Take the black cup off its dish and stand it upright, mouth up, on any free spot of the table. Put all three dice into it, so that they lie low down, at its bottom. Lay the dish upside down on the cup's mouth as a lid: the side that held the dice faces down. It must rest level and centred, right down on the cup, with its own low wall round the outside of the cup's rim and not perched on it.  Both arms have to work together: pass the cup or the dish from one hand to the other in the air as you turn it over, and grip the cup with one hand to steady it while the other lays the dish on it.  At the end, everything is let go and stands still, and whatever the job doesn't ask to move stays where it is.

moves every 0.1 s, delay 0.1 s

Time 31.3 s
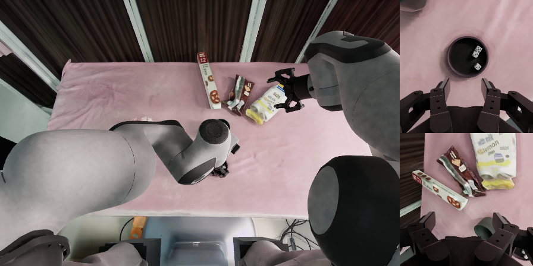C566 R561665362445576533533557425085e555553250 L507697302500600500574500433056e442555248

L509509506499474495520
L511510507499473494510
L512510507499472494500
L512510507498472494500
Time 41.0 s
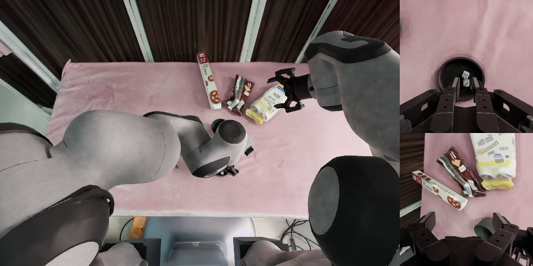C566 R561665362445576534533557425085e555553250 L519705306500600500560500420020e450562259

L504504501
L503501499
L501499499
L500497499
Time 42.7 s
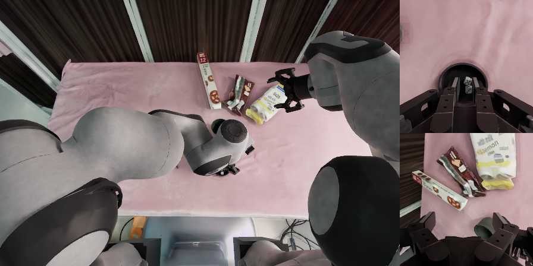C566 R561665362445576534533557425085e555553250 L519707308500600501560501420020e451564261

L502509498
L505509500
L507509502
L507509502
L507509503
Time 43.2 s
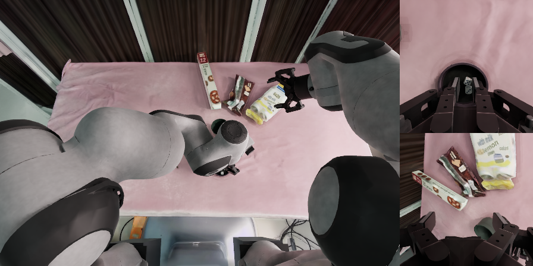C566 R561665362445576534533557425085e555553250 L520708308499600501560501420020e451564261

L506509503
L505509502
L505510501
L505509501
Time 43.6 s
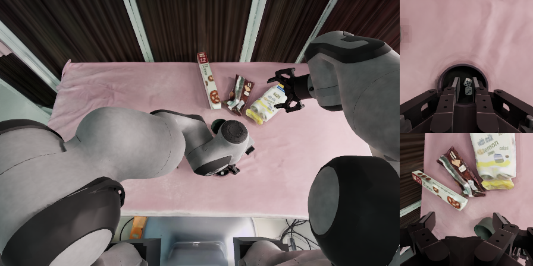C566 R561665362445576534533557425085e555553250 L520708308500600501560501420020e452564262

L504509501
L503509500
L503508500
L502508500
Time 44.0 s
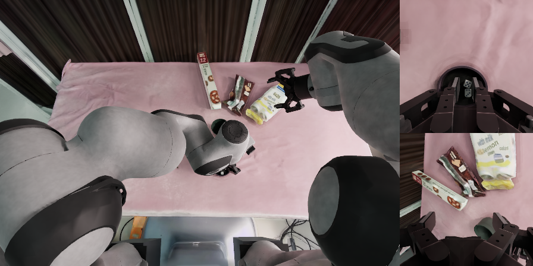C566 R561665362445576534533557425085e555553250 L521709308500600501560501420020e452565262

L501506500
L502502501
L502498501
hold
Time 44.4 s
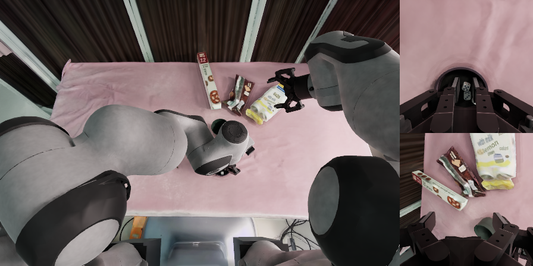C566 R561665362445576534533557425085e555553250 L521711308500600500561500420020e453566264

hold
hold
hold
L500499500500500500481
L500499500500500500481
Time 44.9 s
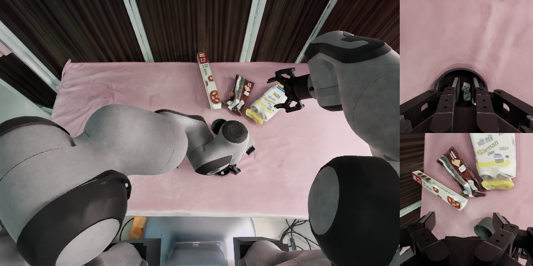C566 R561665362445576534533557425085e555553250 L521711308500600500560500420018e453566264

L499499500500500500484
L499499499500500500488
L499499499500500500488
L499499499500500500488
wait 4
L498495499
L498490498
L496478504500497500490
L494466510500494500490
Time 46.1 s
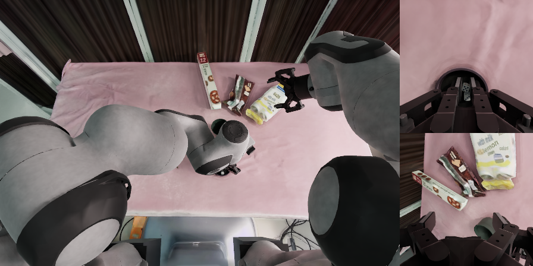C566 R561665362445576534533557425085e555553250 L521710308500600500561500420012e452566263

L491455527499488501490
L488448541499483502490
L488452547499481501490
L490460547499481501490
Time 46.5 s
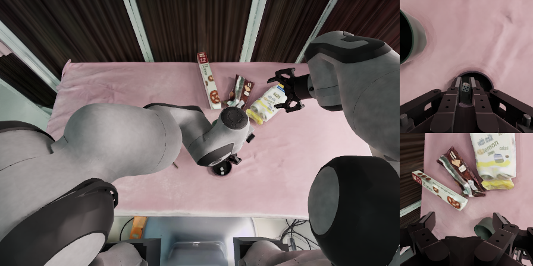C566 R561665362445576534533557425085e555553250 L520700317501600501570500428012e450563260

L491470542498482501490
L494482526497487501490
L495491524497489501490
L496497522496489500490
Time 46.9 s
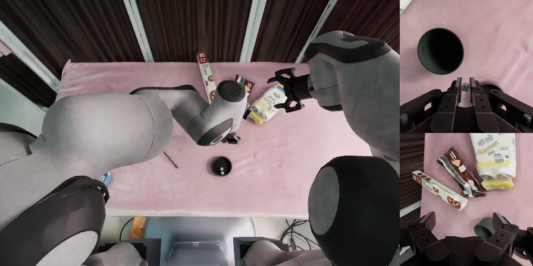C566 R561665362445576534533557425085e555553250 L518690330500600503581502441012e448562260

L497501524496490500490
L498503524496491500490
L499504521496492500490
L500503516496493500490
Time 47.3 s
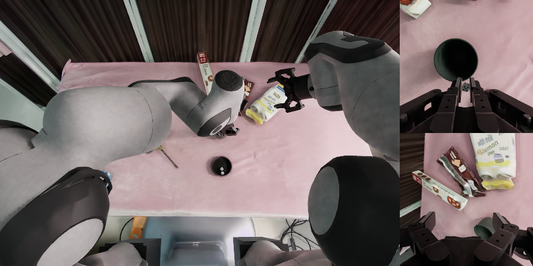C566 R561665362445576534533557425085e555553250 L516690337500600503585501448012e448563262

L500503512496494500490
L500503510497495500490
L500502510497495500490
L500502510497495500490
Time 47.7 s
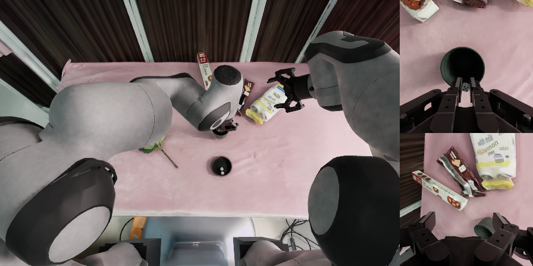C566 R561665362445576534533557425085e555553250 L516690341500600503588501452012e448565265

L500502510497495500490
L500502508497496500490
L500502505497497500490
L501502503497498500490
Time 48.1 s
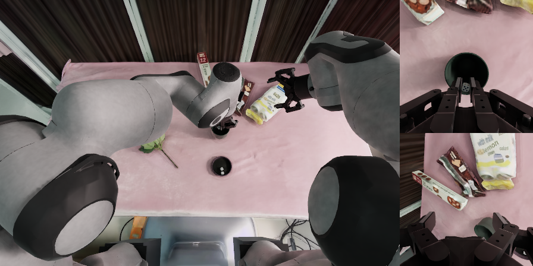C566 R561665362445576534533557425085e555553250 L515691343500600503589501454012e448566266

L501501501497499500490
L501501500497499500490
L501500500497499501490
L502506502497499501490
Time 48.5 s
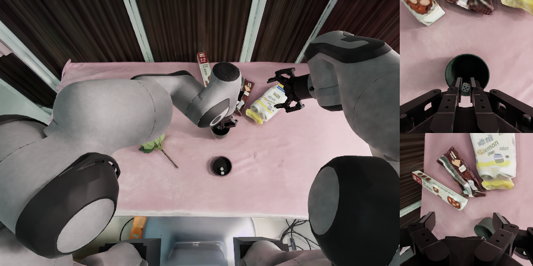C566 R561665362445576534533557425085e555553250 L515691343500600502589501455012e449567267

L504513503497499500490
L505521504
L505527503
L505527504
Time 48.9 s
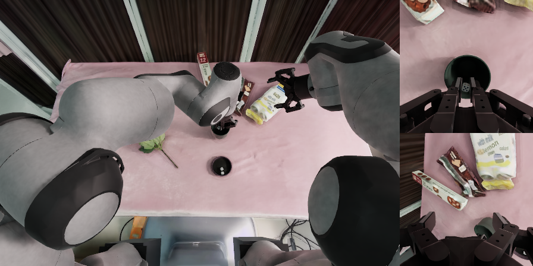C566 R561665362445576534533557425085e555553250 L516694344500600500589500455012e449568268

L506525505
L504515503
L502507501
L501501501502500500514
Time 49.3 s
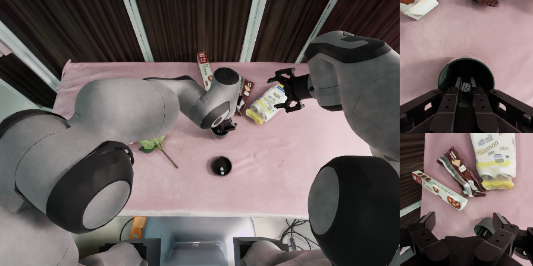C566 R561665362445576534533557425085e555553250 L516701343500600498590499456012e451572272

L501498502502500500506
L501498502502500500506
L500498502
L500498502
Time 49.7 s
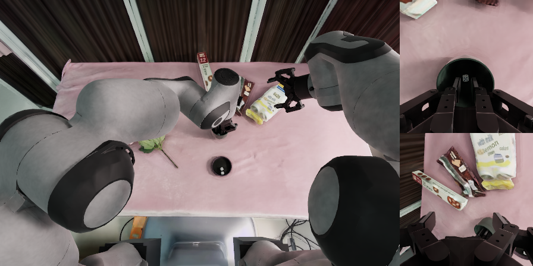C566 R561665362445576534533557425085e555553250 L516701343500600498590499456017e451572272

L500498502
L500498502
hold
hold
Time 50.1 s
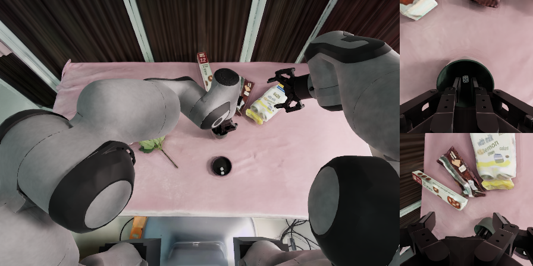C566 R561665362445576534533557425085e555553250 L517701344500600498590499456017e451572272

hold
L498499499
L498493499
L498487498
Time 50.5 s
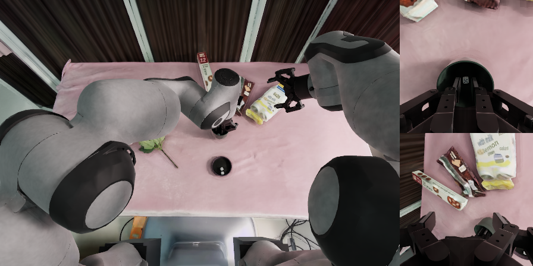C566 R561665362445576534533557425085e555553250 L517701344500600499590500456017e451572272

L497474496
L496462493
L495461480499496501500
L496463466498493500500
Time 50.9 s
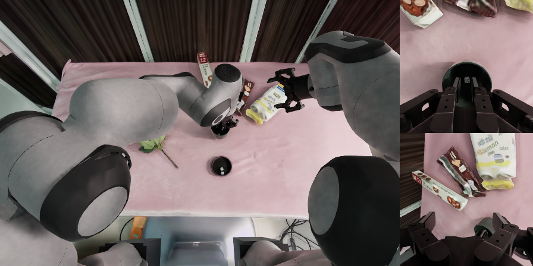C566 R561665362445576534533557425085e555553250 L517693346500600502590501456017e450568268

L497477450497488500509
L497490440496485500509
L497499440496485500506
L498509442497484499500
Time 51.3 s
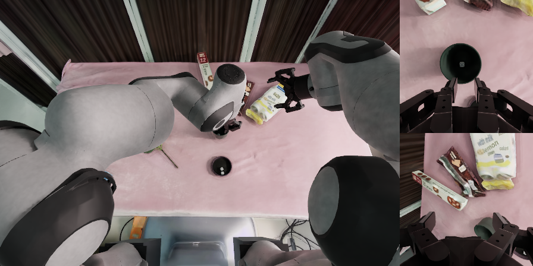C566 R561665362445576534533557425085e555553250 L517687334499600501595502468027e449562260

L498516446498484499500
L498519449498485499500
L498523451498485498500
L498524455499486498500
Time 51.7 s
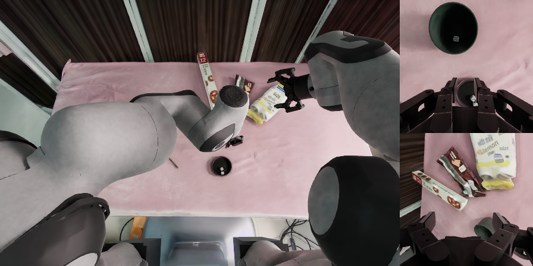C566 R561665362445576534533557425085e555553250 L517692322499600501598502481026e449560255

L498523459499487498500
L497518468499489499500
L497516475499492499500
L497514482499494500500
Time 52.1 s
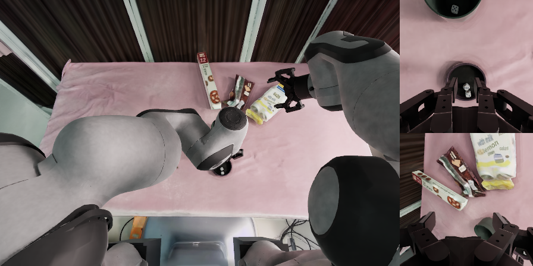C566 R561665362445576534533557425085e555553250 L518699311500600500600500492026e451560254

L497514486500495500500
L498513488500496500500
L498513490500497500500
L499514491
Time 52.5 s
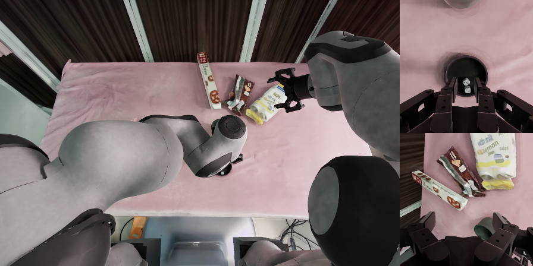C566 R561665362445576534533557425085e555553250 L517701307500600500600500498026e452560253

L499512493499498500500
L499513495
L500515497
L500516498
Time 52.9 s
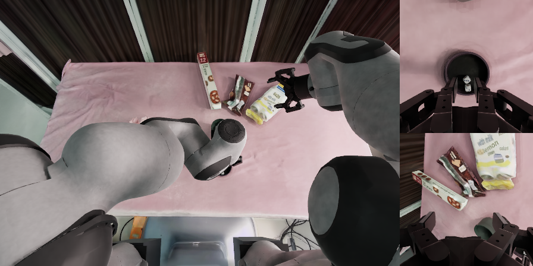C566 R561665362445576534533557425085e555553250 L517703306499600501600501500026e452560253

L500514498
L501512497
L501509498
L501508498
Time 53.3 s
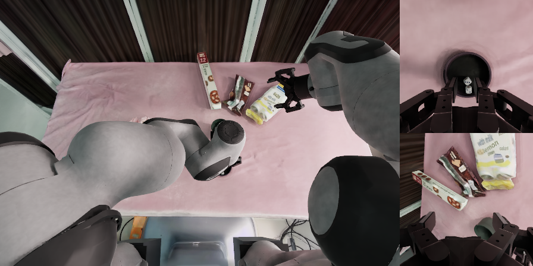C566 R561665362445576534533557425085e555553250 L517705306499600500600501500026e453561254

L501507498
L501507498
L501507498
L501505499
L501503500
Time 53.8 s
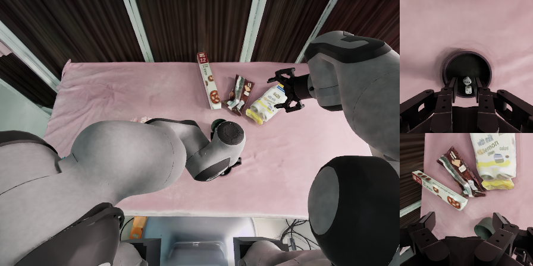C566 R561665362445576534533557425085e555553250 L517707305500600500600500500026e453561255

hold
L501499502
L501498502
L501498502
L501498501
L500499501
